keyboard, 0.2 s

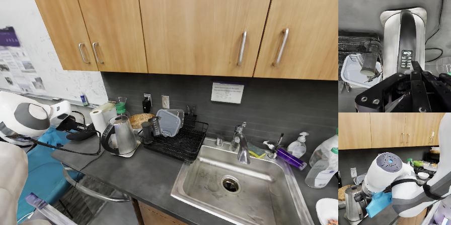R -410 378 551, 33 76 57, -89 5 44, 0. Camera 638, -3 47 88, 100 5 0

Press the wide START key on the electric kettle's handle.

> x1
